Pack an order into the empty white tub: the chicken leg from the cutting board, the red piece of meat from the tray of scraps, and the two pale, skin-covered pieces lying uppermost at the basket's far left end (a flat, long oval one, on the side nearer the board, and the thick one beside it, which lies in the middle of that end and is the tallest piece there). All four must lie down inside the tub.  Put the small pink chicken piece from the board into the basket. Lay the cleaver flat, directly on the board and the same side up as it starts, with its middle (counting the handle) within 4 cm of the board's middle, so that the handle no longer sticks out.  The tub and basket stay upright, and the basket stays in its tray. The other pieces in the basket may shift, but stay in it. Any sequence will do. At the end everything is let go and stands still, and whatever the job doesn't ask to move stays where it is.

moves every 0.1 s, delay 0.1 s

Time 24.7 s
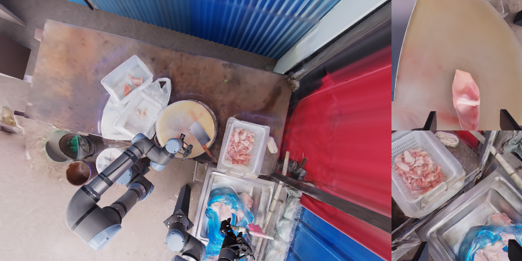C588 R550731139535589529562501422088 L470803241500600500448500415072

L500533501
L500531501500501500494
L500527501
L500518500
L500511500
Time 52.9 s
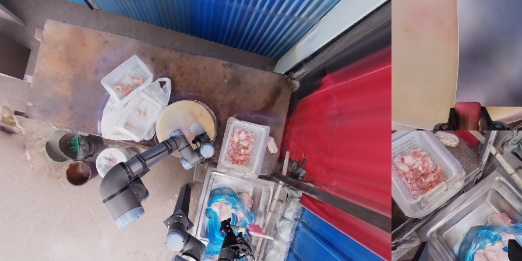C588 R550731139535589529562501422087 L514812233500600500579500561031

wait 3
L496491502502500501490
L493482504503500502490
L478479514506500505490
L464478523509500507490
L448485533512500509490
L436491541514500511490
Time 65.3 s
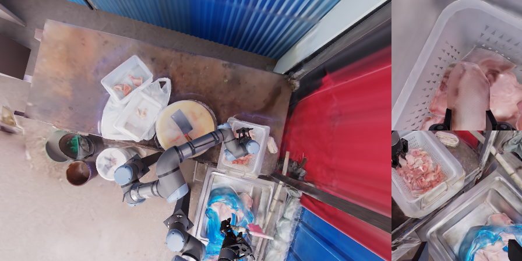C588 R550731139535589529562501422087 L576824249497599515598500518039

L462406525500501500490
L443425537500502500463
L429442546499503500463
L418463552499503500463
L411478556499504500490
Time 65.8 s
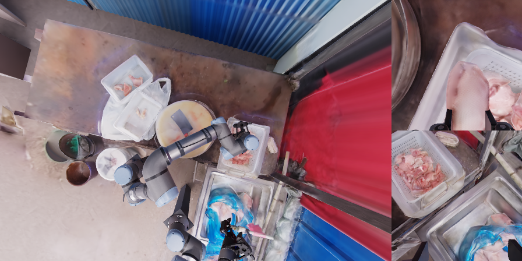C588 R550731139535589529562501422087 L564796258497599515599500517037

L408488559499504500490
L406494560500504500490
L406497560500504500490
L405498560500504499490
L405499560499504499490
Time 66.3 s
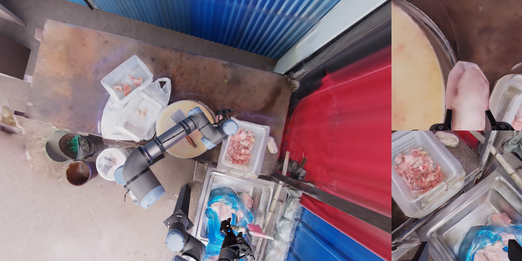C588 R550731139535589529562501422087 L540792274497599514599501513037

L405499560499504499490
L405499560499504500490
L405499560500504500490
L405499560500504500490
L405499560500504500490
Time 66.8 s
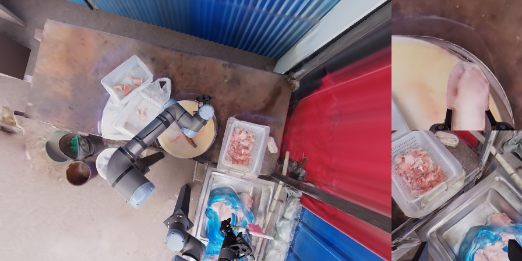C588 R550731139535589529562501422087 L509792295498599513600500509037

L405499560500504500490
L405499560499504500490
L405499560499504500490
L405499560499505499490
L405499560500505499490
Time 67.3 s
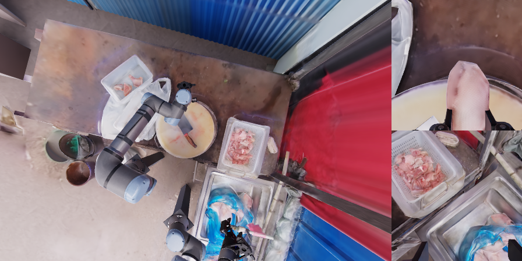C588 R550731139535589529562501422087 L480792313499599513600501504037

L405499560500505499490
L405499560500504500490
L405499560500504500490
L405499561499504500490
L405500561499504500490
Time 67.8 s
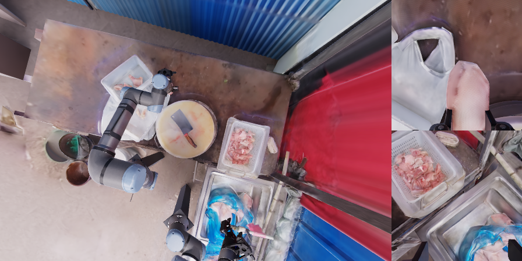C588 R550731139535589529562501422087 L452792332500599512600500500037

L405501561499504500490
L405501561499504500490
L405501561499504500490
L405501561499504500490
L405504560499504500490
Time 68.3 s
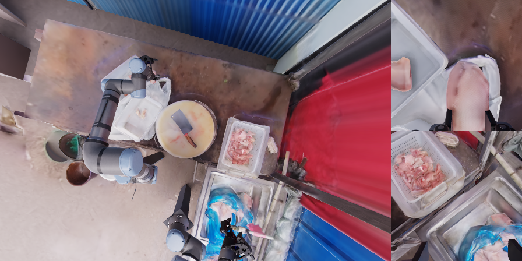C588 R550731139535589529562501422087 L427792349500599511600500496037

L405508560499504500490
L411523557500504500490
L416537554500504500490
L431560544
L445578535
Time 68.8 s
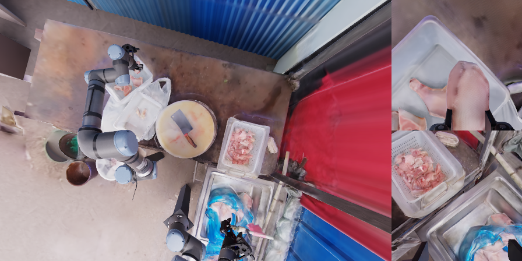C588 R550731139535589529562501422087 L397796368501599511600500491037

L463591523
L477599514
L488593506
L494584502
L498565500
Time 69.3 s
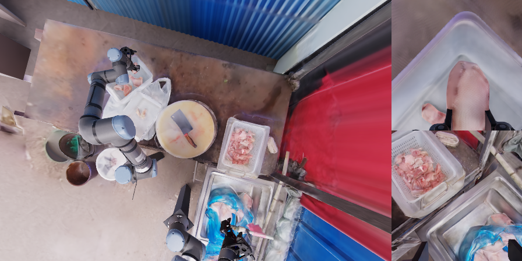C588 R550731139535589529562501422087 L385822376501599511599500490037

L499548499
L500531499
L500519499
L500511499
L500506499
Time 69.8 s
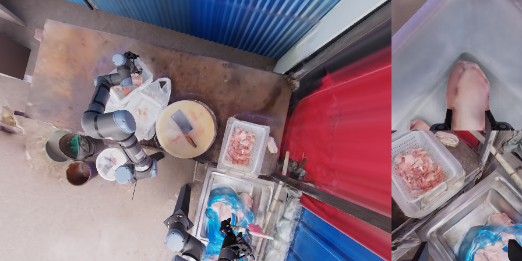C588 R550731139535589529562501422087 L385835376501599511599500490037

L500503499
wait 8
L500498501
L500498501
hold
hold
hold
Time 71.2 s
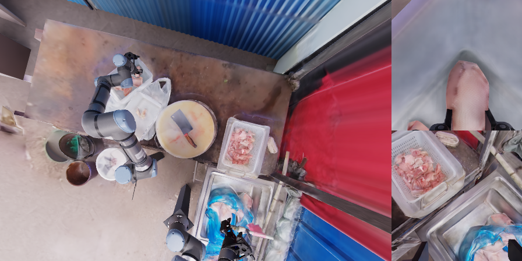C588 R550731139535589529562501422087 L385837376501599511599500490037

hold
hold
L500500500500500500517
L500500500500500500517
L500500500500500500517
L500500500500500500517
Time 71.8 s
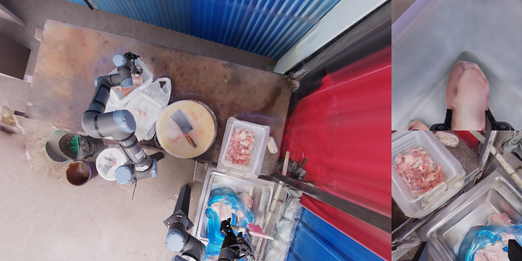C588 R550731139535589529562501422087 L385837376501599511599500490037

L500500500500500500517
hold
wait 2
L500489500
L500479500
L500457499
